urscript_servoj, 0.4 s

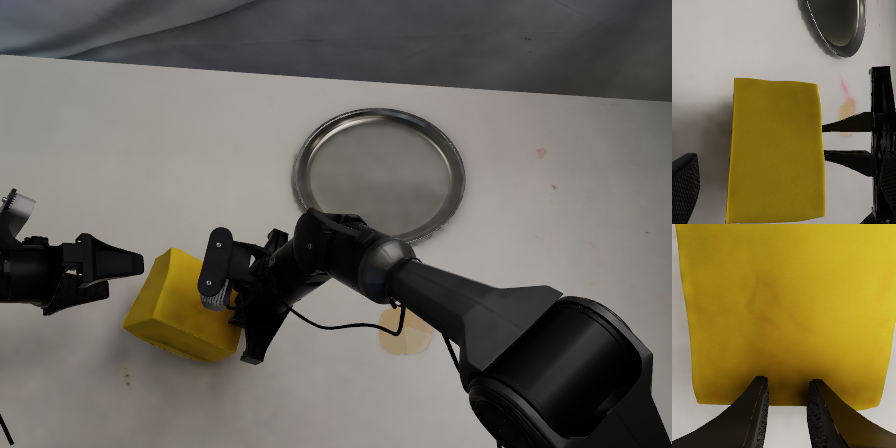R joints 44 120 -80 36 38 -68, 286 88 60, 2 51 -86, 100 -7 -2, 20. L joints 24 94 -41 -63 63 56, 292 227 130, 32 -74 -59, -4 -63 77, 96. Camera 9 -47 734, 52 3 -85, 6 -100 0
servoj([0.7617, 2.0965, -1.3968, 0.6221, 0.6650, -1.1879]) # right
rq_move(203) # right
servoj([0.4127, 1.6350, -0.7082, -1.1070, 1.1014, 0.9785]) # left
rq_move(10) # left

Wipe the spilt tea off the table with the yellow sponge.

servoj([0.3603, 1.7032, -0.6304, -1.2113, 1.0358, 1.1066]) # left
rq_move(13) # left
